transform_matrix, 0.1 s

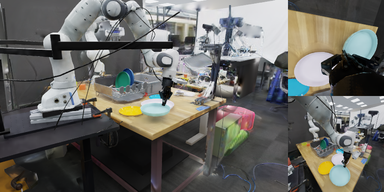R 545 -207 77, -24 -6 -97, -94 -26 24, 2. Camera -220 -1120 476, 53 80 -28, 83 -56 0
matrix: 0.264 -0.935 -0.237 0.545 -0.964 -0.257 -0.060 -0.207 -0.005 0.244 -0.970 0.077; gripper: 0.002

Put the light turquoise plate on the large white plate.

matrix: 0.272 -0.932 -0.241 0.574 -0.962 -0.263 -0.068 -0.183 0.000 0.251 -0.968 0.075; gripper: 0.000
